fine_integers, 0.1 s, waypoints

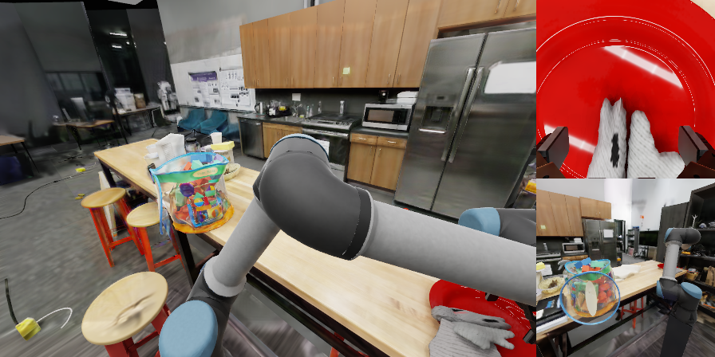R 386 -598 62, 0 0 -100, -89 -45 0, 85. Camera -133 -303 588, 77 47 -43, 50 -87 -6
38618,-59818,6186,-26752,16460,-10,8494

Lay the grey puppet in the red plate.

38416,-59636,3721,-26679,16544,25,8493
